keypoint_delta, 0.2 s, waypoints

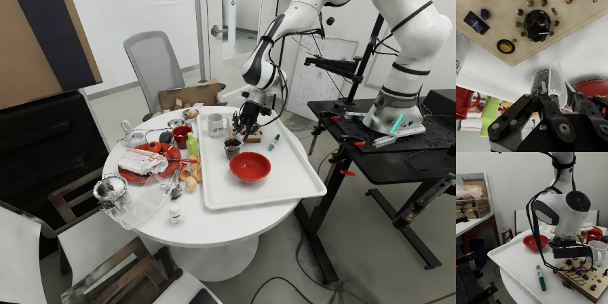R 57 566 792, -34 82 -47, 81 0 -59, 25. Camera 636, 0 63 78, 100 0 0

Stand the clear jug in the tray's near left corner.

R501467500522500486481500516
